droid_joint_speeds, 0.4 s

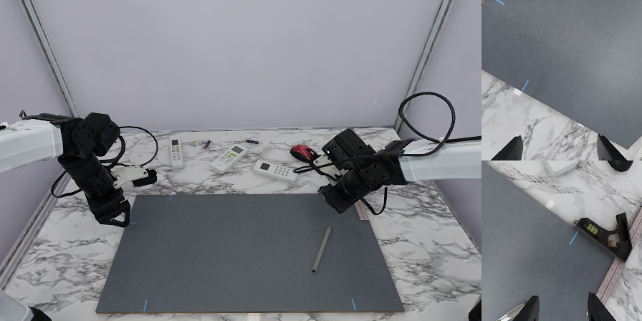R joints 38 93 57 -27 16 -2, 324 -209 91, 52 4 -85, 51 -82 27, 41. L joints -15 87 66 -62 7 43, 270 301 122, 9 -15 -99, -86 -51 0, 61. Camera -186 36 656, 76 -2 -65, -3 -100 -1

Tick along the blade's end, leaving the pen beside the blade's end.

[0.39, -0.01, -0.15, 0.05, 0.56, 0.99, 0.58, 0.00, 0.00, 0.00, 0.00, 0.00, 0.00, 0.35]
